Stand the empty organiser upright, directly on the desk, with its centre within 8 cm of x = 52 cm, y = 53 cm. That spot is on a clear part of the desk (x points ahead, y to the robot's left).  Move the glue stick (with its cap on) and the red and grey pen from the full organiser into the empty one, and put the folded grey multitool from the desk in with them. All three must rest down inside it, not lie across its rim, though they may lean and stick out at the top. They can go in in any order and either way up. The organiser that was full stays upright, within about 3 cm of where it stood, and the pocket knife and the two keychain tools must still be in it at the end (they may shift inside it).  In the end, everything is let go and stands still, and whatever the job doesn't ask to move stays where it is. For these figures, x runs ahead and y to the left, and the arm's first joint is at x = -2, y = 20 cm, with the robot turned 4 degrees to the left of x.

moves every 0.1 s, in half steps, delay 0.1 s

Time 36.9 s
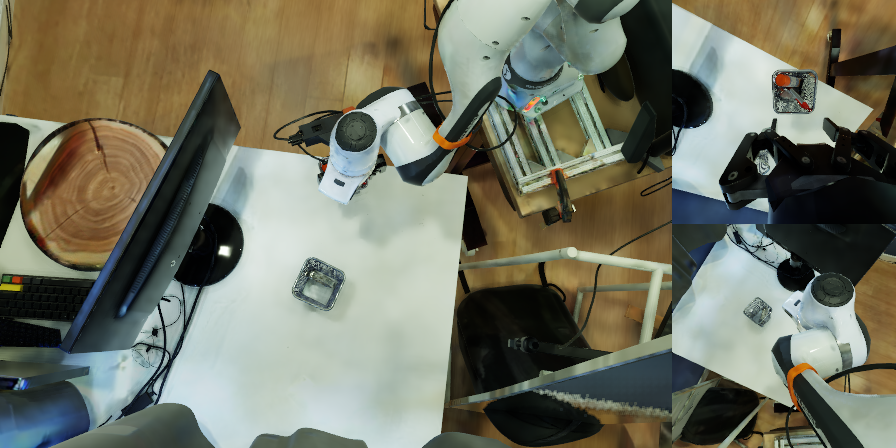C580 R501841331499600500595501531079e577700380

R500544572495500514500
R504542572497498512500
R506542576497498514500
R506538570497496514500
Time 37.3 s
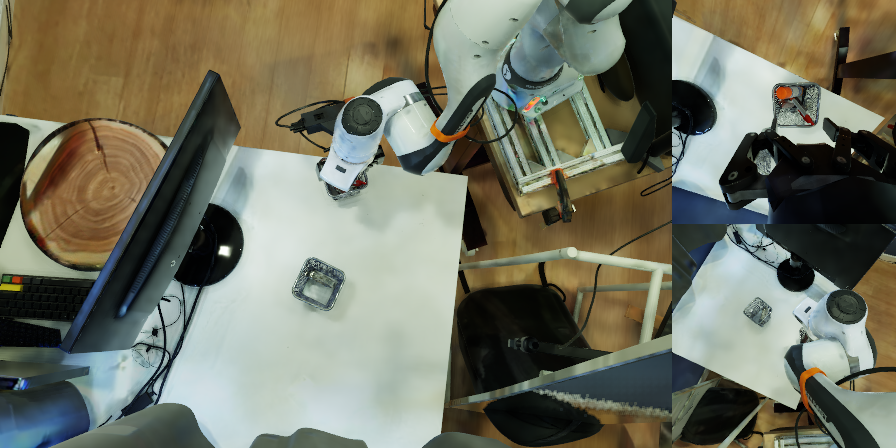C580 R500847339493600497595508530079e575701380

R506530556499496512500
R505532542501496508500
R502534526500496506500
R501530518500496504500
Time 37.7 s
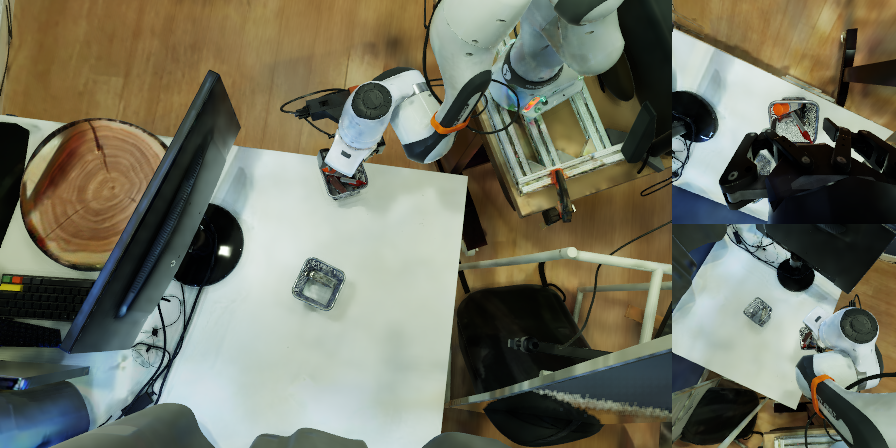C580 R499852345488599496595513529079e572702380

R501530514
R501528510
R498524506
R498520504
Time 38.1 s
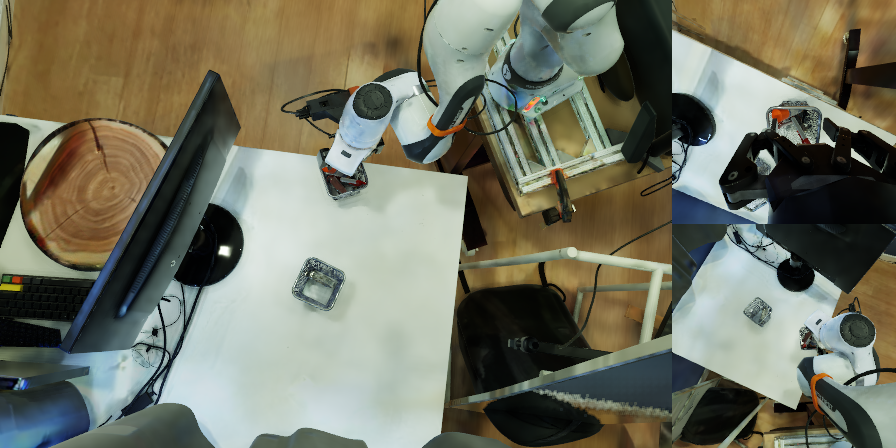C580 R499857347487599496595513530079e569703378

R496516502
R496516500
R496516500
R496514500
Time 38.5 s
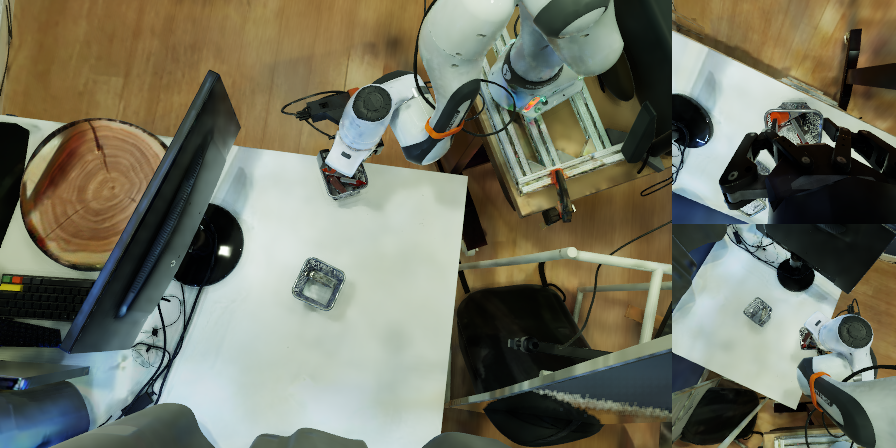C580 R499859347487599496594513530079e567705377

R498510500
R498506502
hold
hold
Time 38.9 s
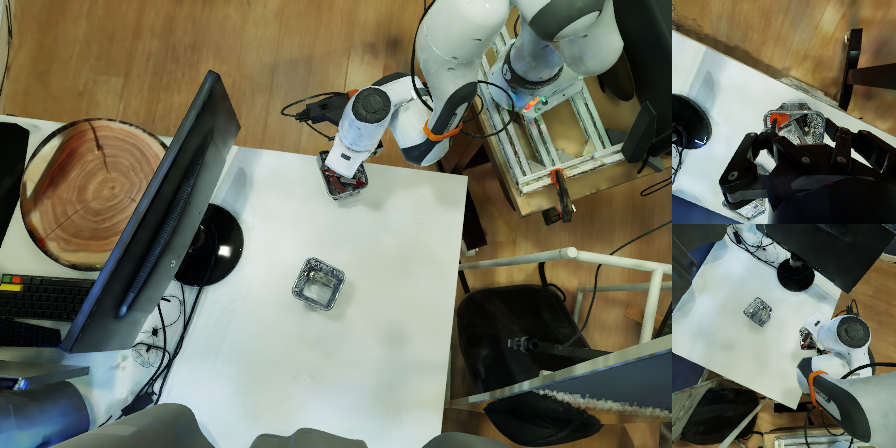C580 R498860347487599496594513530079e566706376

hold
hold
R498500500
R496504498
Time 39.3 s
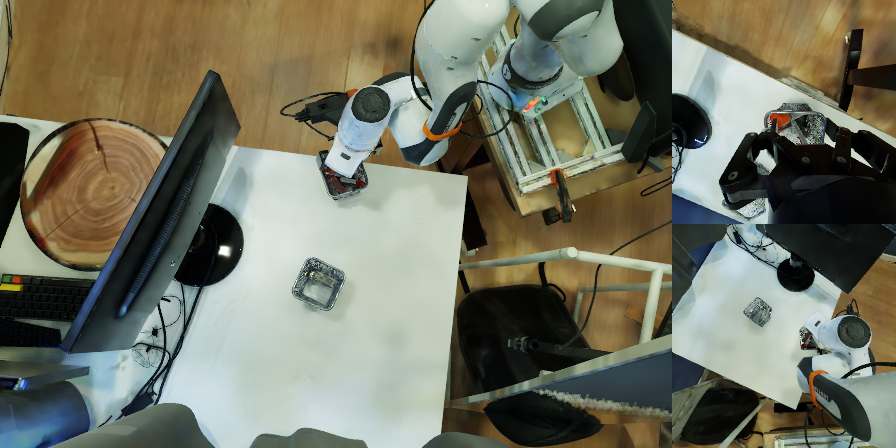C580 R498860347487599496594514531079e565706376

R498506498
R498508498
R502506500
R506504504
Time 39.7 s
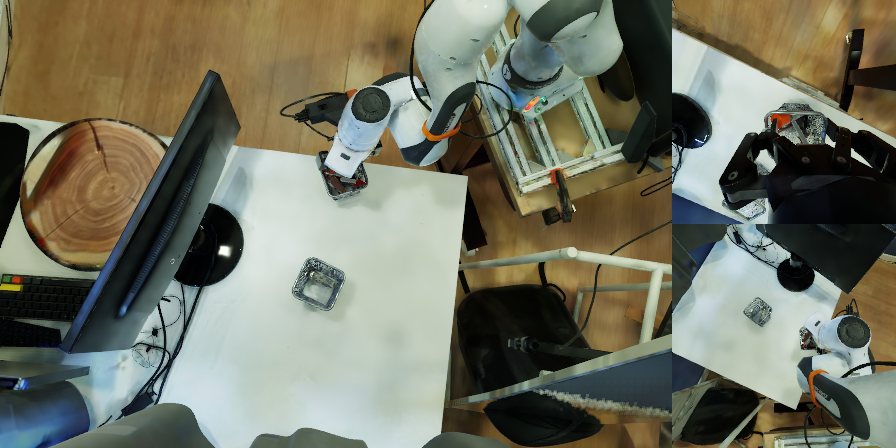C580 R498861347487599496594514531079e565706376

R510502505
R515500507
R517500507500500500494
R521500508500500500494
R525500510502500498490
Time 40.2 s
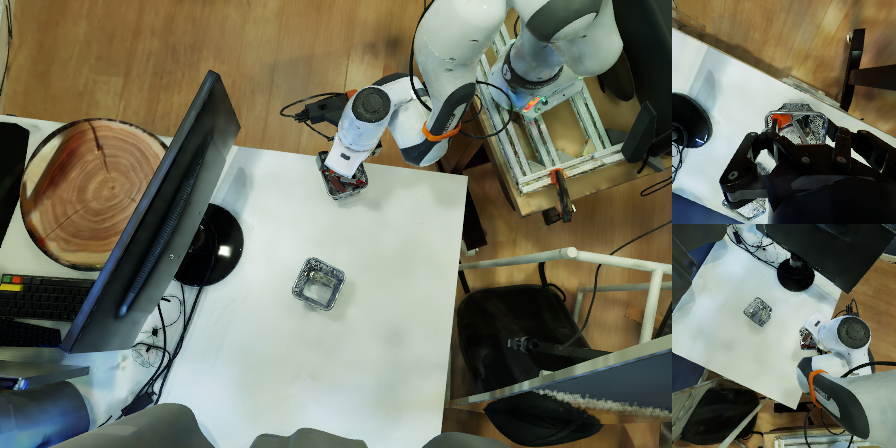C580 R497861346486599495594515531074e565706376

R529500512502500498495
R531498514502500498491
R537504515504500496495
R537502515504500496490
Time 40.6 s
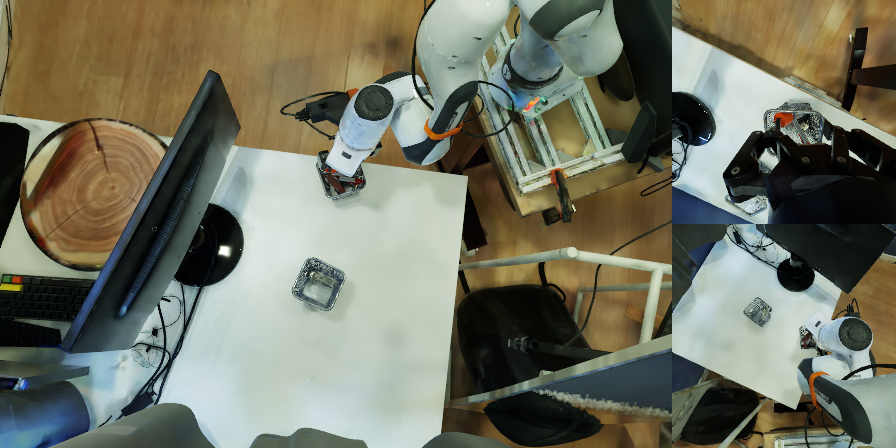C580 R497859346484599494594517531064e566705377

R541506517504500494494
R541504517504500494490
R546510518505500492495
R544510519506500494491
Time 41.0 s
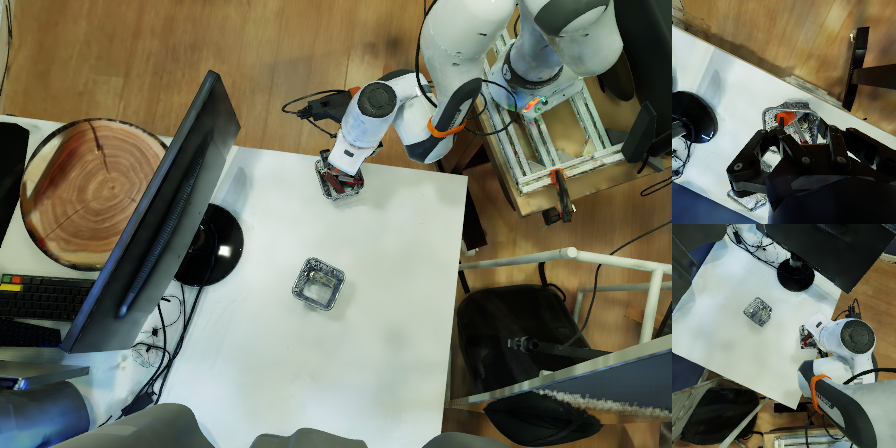C580 R498857346484598493594518531053e568704378

R548514520505500492494
R546512520505500492490
R550516520505500492494
R546516518505500492490
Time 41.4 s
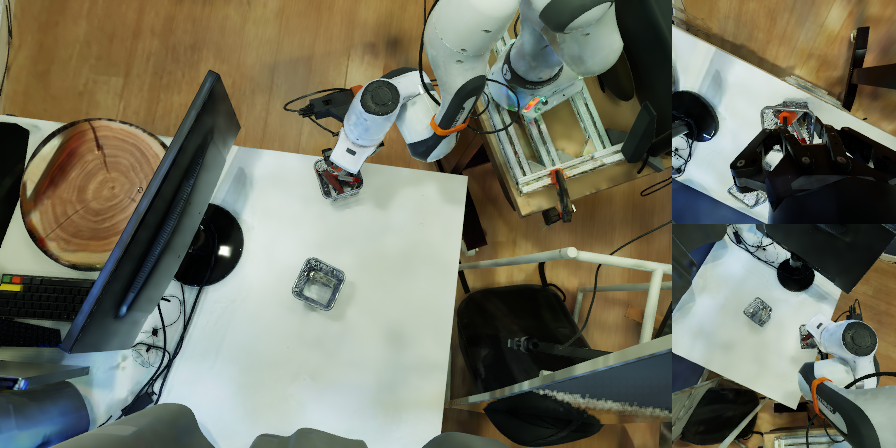C580 R499856347483598493593518531043e569703379

R546522520507500491495
R539520517505500492495
R539524517507500491500
R533522515505500492500
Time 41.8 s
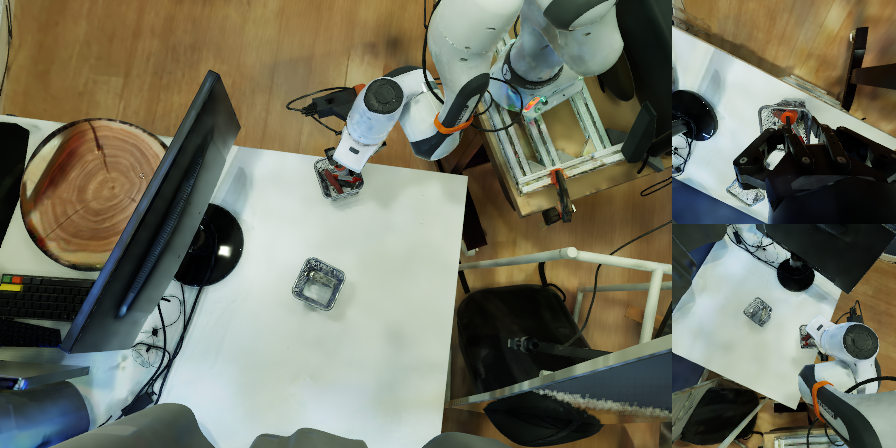C580 R501856347484598493593518531038e570703379

R531520516505500492500
R525516512506500494500
R525516512506500494500
R525516512506500494500
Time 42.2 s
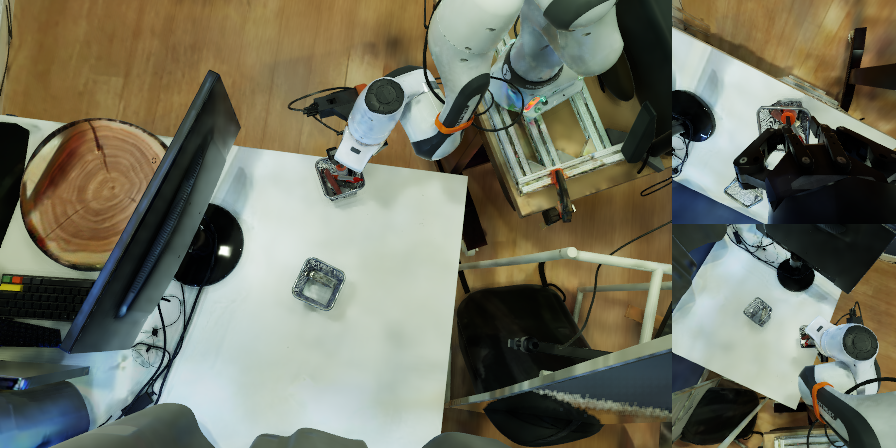C580 R501856347484599494594517531037e570703379

R525516512506500494500
R525518512506500494495
R525520512506500494495
R525520512506500494500
R525520514506500494500
R525520514506500494500
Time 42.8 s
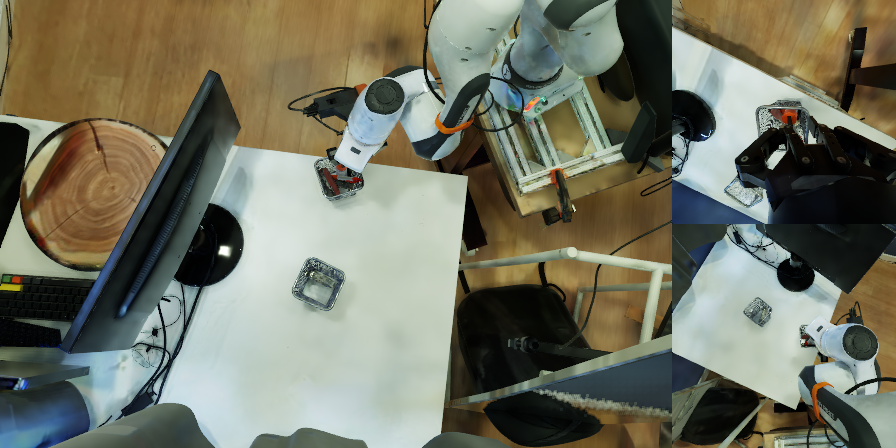C580 R501856347484598493593517531033e570703379

R525520514506500494500
R525520514506500494500
R525520514506500494500
R525520514506500494500
R525520514506500494500
R525520514506500494500
R525522514506500494500
R525522514506500494500
R525522514506500494500
R500500500500500500500
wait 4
